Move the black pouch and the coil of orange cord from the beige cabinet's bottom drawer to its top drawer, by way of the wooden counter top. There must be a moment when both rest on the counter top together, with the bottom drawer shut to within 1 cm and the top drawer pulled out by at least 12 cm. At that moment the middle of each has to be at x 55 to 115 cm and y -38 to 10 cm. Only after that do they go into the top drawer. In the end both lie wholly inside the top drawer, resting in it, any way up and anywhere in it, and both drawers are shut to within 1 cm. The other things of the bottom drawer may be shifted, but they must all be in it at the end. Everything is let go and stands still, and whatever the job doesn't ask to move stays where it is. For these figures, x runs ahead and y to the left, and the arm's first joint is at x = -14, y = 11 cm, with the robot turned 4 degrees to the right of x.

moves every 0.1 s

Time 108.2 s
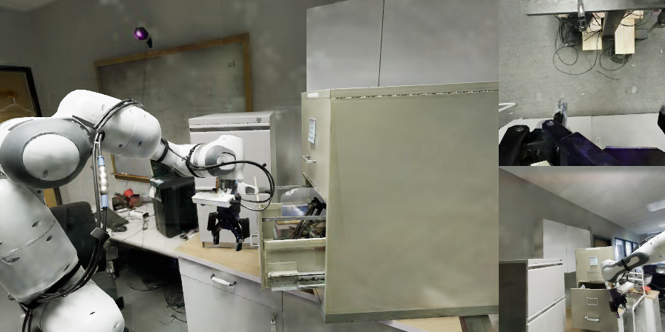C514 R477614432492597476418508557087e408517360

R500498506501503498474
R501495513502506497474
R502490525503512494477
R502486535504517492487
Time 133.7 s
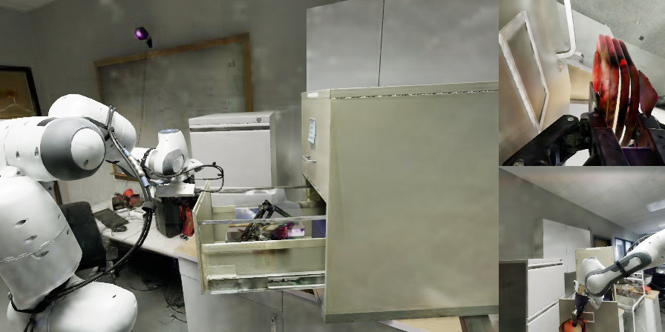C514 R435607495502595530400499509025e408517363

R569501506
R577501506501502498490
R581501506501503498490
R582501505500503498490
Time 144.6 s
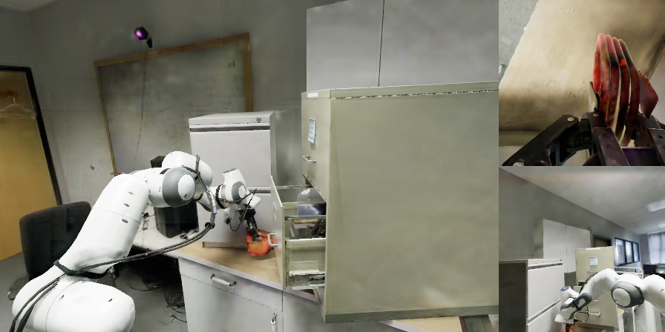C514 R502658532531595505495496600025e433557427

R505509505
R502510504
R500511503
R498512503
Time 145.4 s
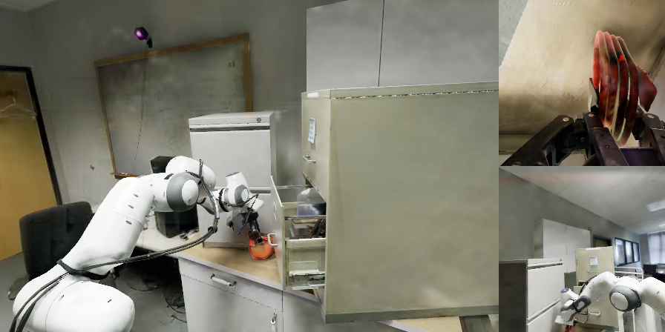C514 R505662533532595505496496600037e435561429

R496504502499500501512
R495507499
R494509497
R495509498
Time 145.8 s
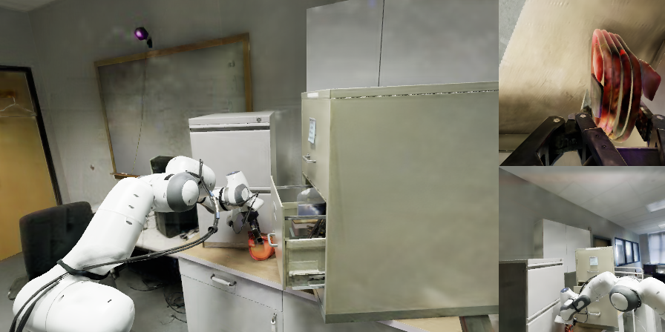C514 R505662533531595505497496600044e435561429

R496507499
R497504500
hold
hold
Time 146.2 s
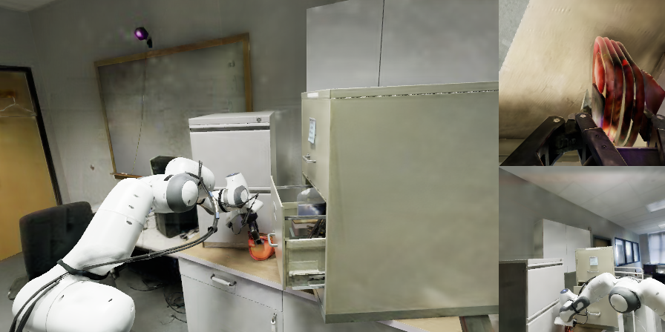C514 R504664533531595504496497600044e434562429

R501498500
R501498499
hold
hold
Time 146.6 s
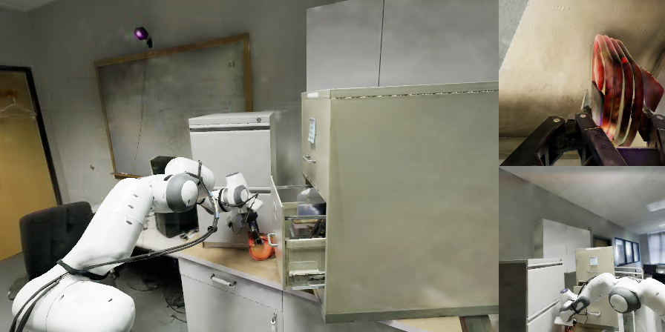C514 R504663533531595504496497600044e434562429

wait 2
R495485499
R490470498
R485450491500500501500
R482434483500500503500
R485424473499499505526
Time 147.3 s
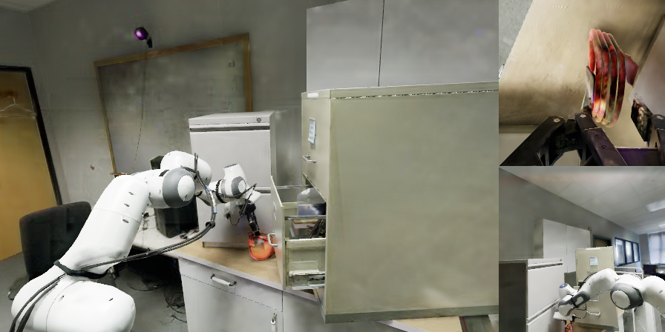C514 R502650534530595504496497600045e432557427

R488422464499499507526
R492424461499499508524
R495426460499499508514
R498429462500499508500
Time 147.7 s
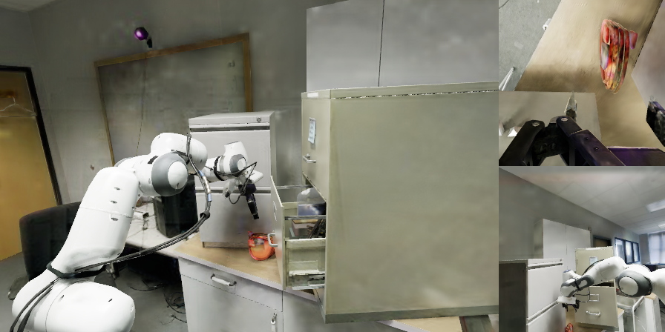C514 R502626525524597503496498600070e431545418

R499430464500499507500
R501431465500499506500
R503431467500499505500
R507431468501500504500
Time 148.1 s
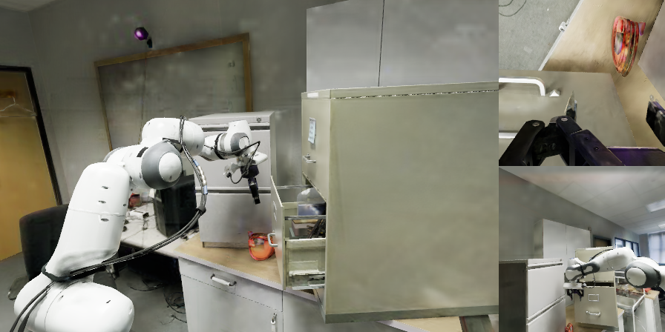C514 R503607517520598503495498600070e430538411

R511431468501500504500
R517434466
R522436464
R531446463500501500500
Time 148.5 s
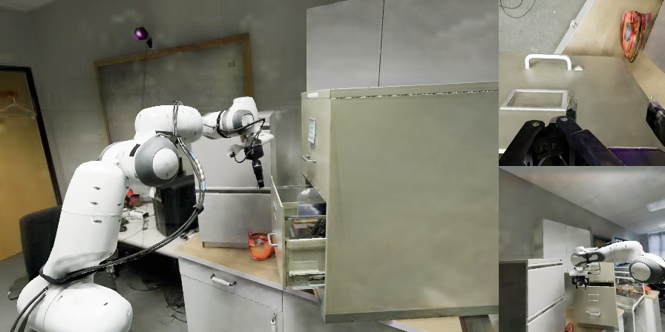C514 R508584505516599503495498600070e432533404

R539454462
R543472465499502499500
R545487469
R539497477
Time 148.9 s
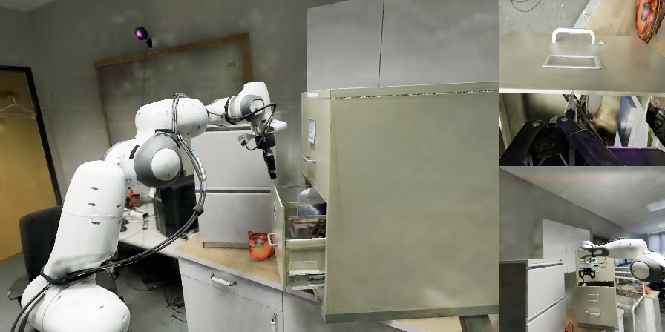C514 R520574494517599502496499600070e435533402

R536512483499502499500
R534523487498502499500
R526536494
R519545499
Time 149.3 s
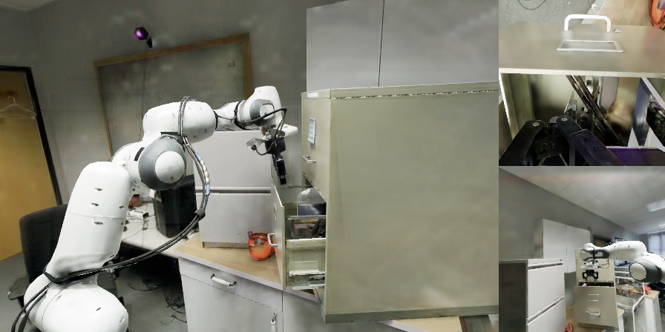C514 R527580489516599499497501600070e438535402

R513544501
R508542500
R505539498
R498527497
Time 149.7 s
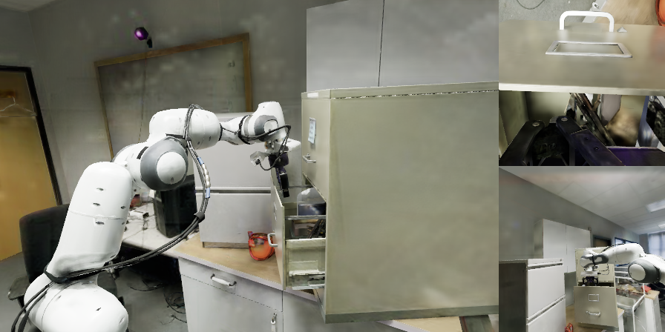C514 R530593490516599499496502600070e438535402

R492515497502502498500
R487505496502502498500
R484499496502502498500
R482497495502503498500
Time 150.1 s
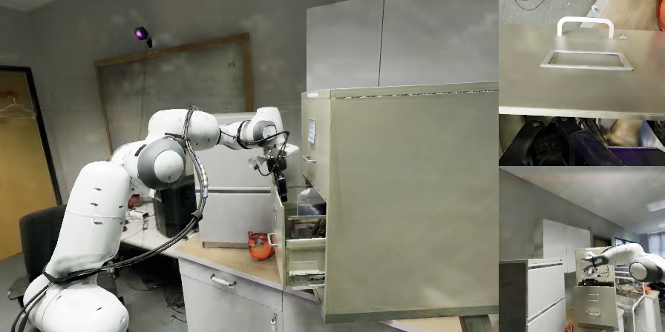C514 R528596490516599500495501600070e437534402

R482498494501503498500
R473500494501502498500
R464502495
R449503495
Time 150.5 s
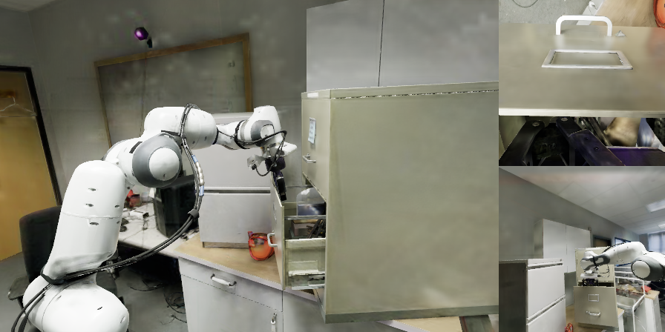C514 R526595490518598501497499600070e435532399

R435504494
R437504494
R430505494
R427505494
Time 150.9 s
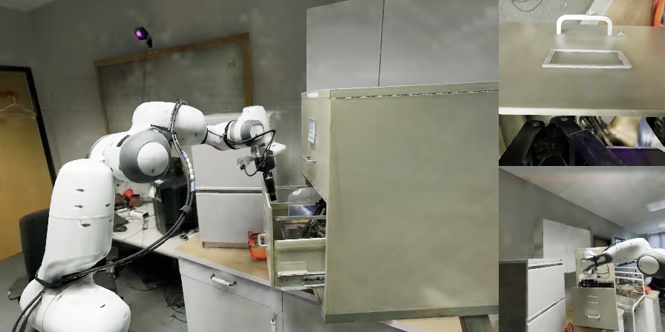C514 R516594490518598501497500600070e430528395

R435506494
R433506494
R431506494
R439506494
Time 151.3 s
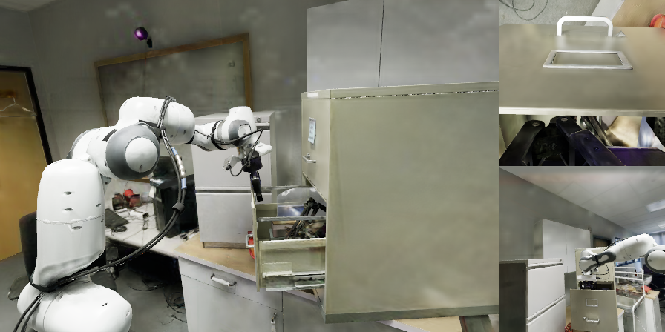C514 R504594490517598500497500600070e425524390

R436506494
R433506494
R440506494
R436506494
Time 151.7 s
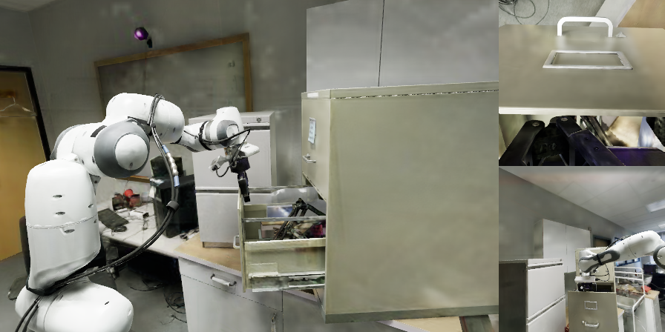C514 R492594489517599500497500600070e421522385

R433506494
R440506494
R437506494
R434506494
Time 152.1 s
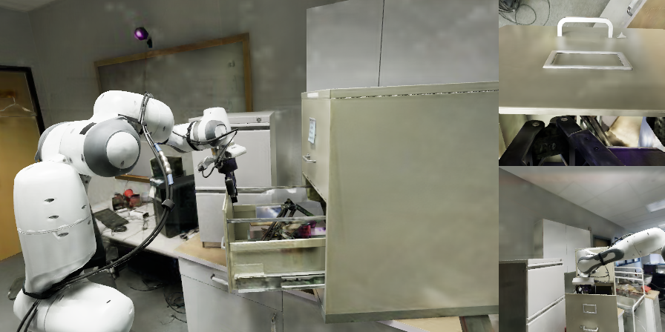C514 R480594489517599500497501600070e417520381

R441506494
R438506494
R435506494
R442506494
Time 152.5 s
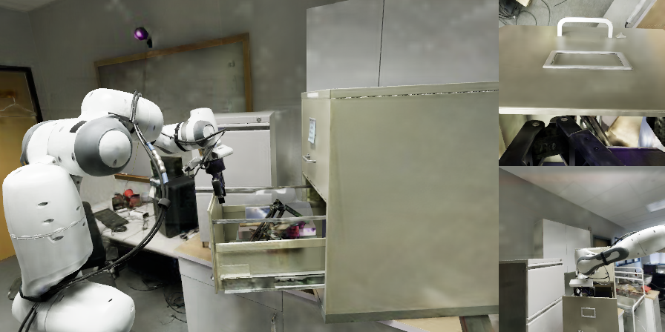C514 R469594489517599500497500600070e414519377

R440506494
R439506493
R456505494
R473505494
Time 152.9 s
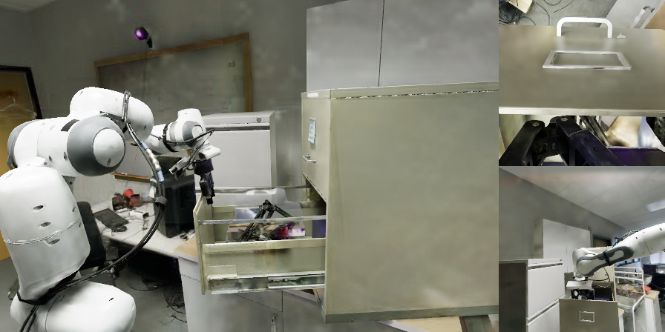C514 R458595489517599500497500600070e412518374

R490504494
R502504494
R512501494
R519499495
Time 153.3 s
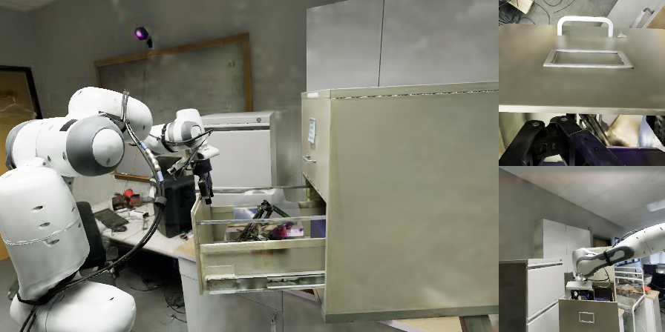C514 R458595488516599500497500600070e412518374

R520498496
R523486497
R525474498
R519476500
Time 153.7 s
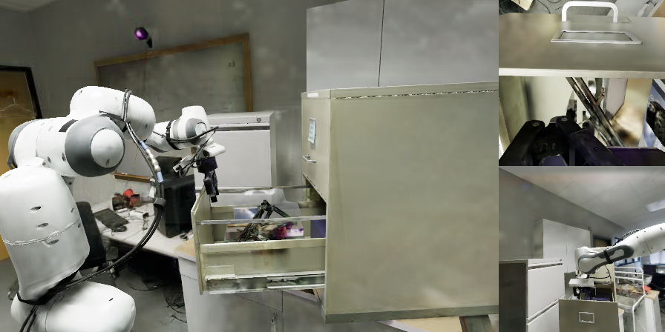C514 R464591487517599500497500600070e413518374

R513483501
R507493502
R504499502
R503501502
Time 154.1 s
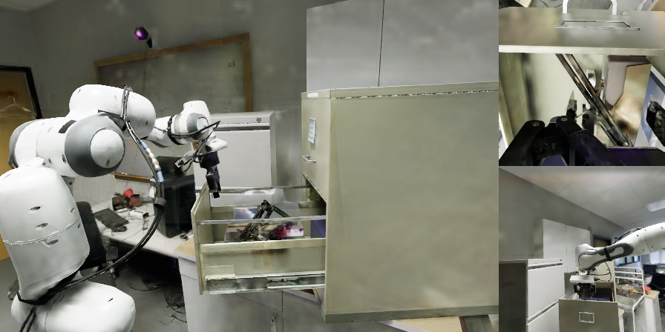C514 R466588487517599501497500600070e413518374

R503501502
R503500501
R502499501
hold
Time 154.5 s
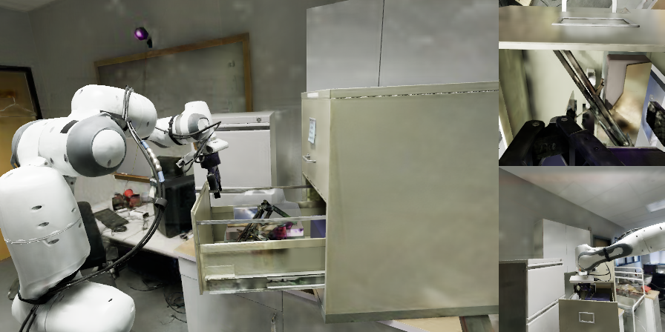C514 R467588487517599501498500600070e413518374

hold
hold
hold
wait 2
R515501494499499499500
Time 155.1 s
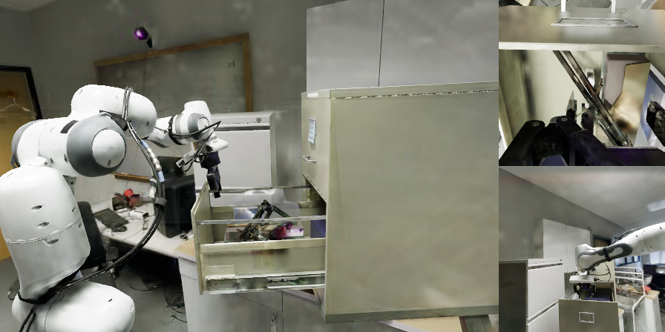C514 R467588487517598501497500600070e413518374

R529501489500497499500
R541502486500496499500
R547503484500495498500
R546503487501495498500
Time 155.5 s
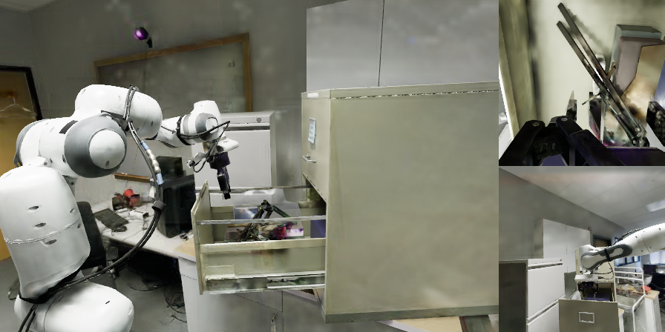C514 R478588482518598499494502600070e414518374

R545504490502494498500
R544505491502494498500
R542505491502494498500
R543510493502494498500
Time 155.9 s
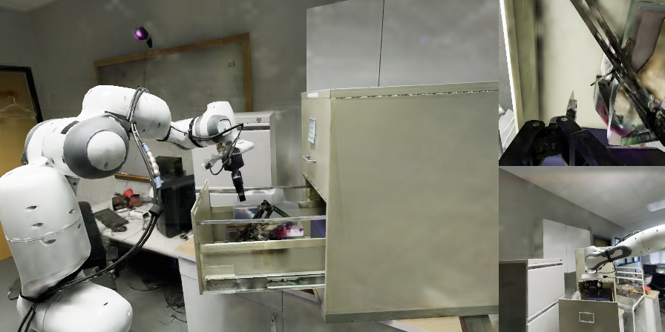C514 R491589478519598501489502599070e417518374

R543515495502494499500
R533514498502495499500
R528523503501495500500
R525530507502494502500
